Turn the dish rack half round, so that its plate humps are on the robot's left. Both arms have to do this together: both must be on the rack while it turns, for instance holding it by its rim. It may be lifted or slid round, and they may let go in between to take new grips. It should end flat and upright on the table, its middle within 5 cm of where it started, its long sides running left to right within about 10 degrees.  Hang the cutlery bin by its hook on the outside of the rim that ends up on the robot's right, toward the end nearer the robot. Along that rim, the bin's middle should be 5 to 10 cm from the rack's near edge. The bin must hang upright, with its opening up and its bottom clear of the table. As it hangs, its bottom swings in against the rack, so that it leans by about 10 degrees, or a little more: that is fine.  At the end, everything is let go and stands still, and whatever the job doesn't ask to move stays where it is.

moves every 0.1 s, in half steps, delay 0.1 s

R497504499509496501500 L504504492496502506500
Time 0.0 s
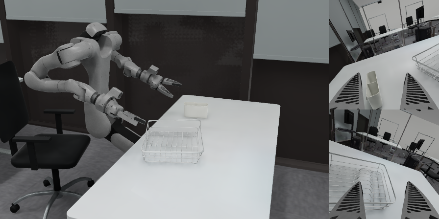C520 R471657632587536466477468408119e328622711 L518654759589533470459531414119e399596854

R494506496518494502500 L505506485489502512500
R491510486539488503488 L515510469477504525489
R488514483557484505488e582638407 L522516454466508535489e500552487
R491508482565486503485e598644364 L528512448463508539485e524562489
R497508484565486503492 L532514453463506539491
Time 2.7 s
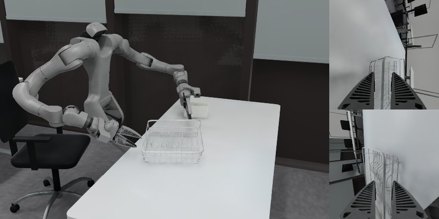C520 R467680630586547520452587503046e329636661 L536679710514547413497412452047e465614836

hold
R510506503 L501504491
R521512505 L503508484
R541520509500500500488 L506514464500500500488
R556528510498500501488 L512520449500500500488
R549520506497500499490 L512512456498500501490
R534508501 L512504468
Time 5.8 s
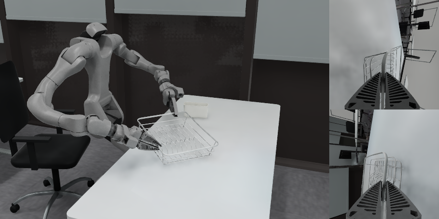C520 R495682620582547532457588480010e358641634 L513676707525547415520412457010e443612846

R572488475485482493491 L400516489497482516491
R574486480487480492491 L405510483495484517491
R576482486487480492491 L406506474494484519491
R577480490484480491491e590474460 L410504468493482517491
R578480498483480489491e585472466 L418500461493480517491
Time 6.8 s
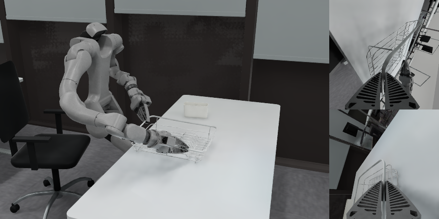C520 R528684619574547548481583448008e399634618 L473681692539548421556420479009e410630840

R516510497495498498530e511492494 L492512490499496503530
R506510494496500499530e500492494 L494506496500500500530
R499504492498500501523 L497502499502500499524
R502494499 L496504499502502499505
L496504499
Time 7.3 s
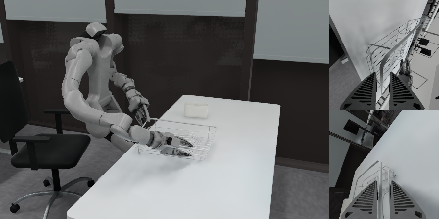C520 R530686619574547548482582446036e402633618 L473683691540548421558421481037e407633838

L497502499
hold
hold
L498504501
hold
hold
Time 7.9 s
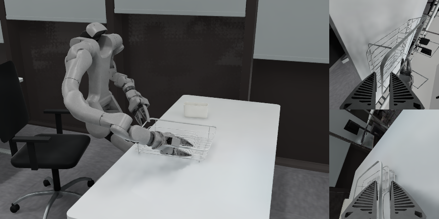C520 R530686619574547548482582446037e402633617 L472683691539548421558421481037e407632838

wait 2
R488492491 L494492513
R476484485 L488484526
R445464471501502502505 L473464550500502500505
R416448462501504504505 L463452570500502500505
R387450485504514511505 L493456558505512496505
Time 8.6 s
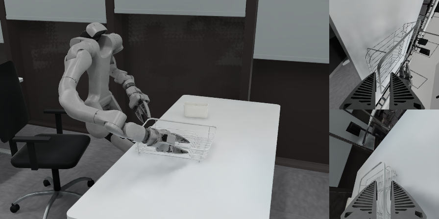C520 R524678614575546547483583447039e394630615 L473678700541547422555419480040e408624844

R367456515509522520500 L531466540507522491500
R349496558516530528500e292472531 L587478512510528481500
R336520583520536531500e281490571 L615498495514532478500e618512497
R324530602525544534500e272508617 L648494488511532471500e641512484
R311534613529552534500e271510655 L658492485508532468500
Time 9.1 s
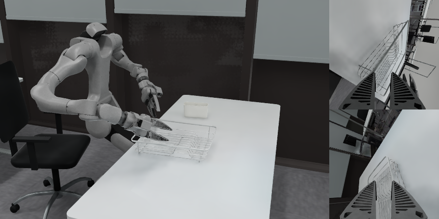C520 R501664619580548536467585459042e361626621 L490673706530550419539416463042e425611850

R308534610532556531500e280500692 L660494484508534468500
R320528602530556525500e309478716 L665490486508532468500
R351526589529552515500e353458726 L672486484507530466500e630514437
R378524575525546510500 L676482476504530464500e620542419
R413538560519540506500 L660488460499528468500e615550406
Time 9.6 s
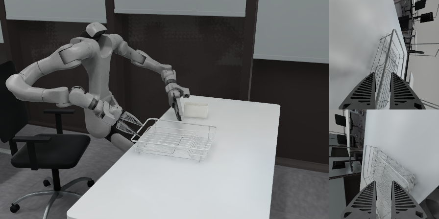C520 R465669643581557515443582497042e321624662 L525678704519551416507414450042e459611840

R436550548517536505500e489458691 L643492447496524472500e610538397
R464544525511524502500e513486633 L593488450496516482500
R486532514506514500500 L551488459495508491500
R498518505502506499500 L521494476496504495500
R500506500 L504496488
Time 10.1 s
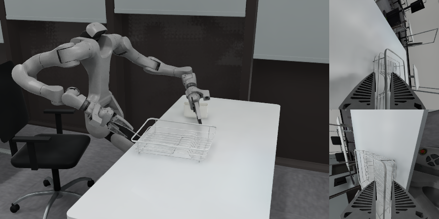C520 R454678652582557504443580517042e317617696 L549680696514548413485415450042e478618823

R499504498 L496498495
L495500498
L497500497
L497500497
hold
hold
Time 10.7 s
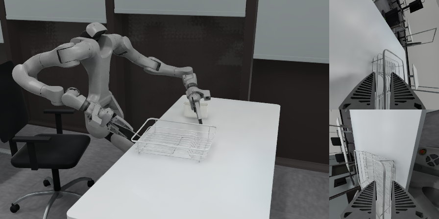C520 R454679652582558504443580517042e317617697 L549680695514547413485414451042e478619822

hold
R509506501 L500504487
R515512501 L500508477
R531524498500500500492 L506518458501498502492
R545534497500500500492e536560494 L512526443501498502492
R540526494500502500491e535552496 L511518452500498500491
R532514493 L512506468
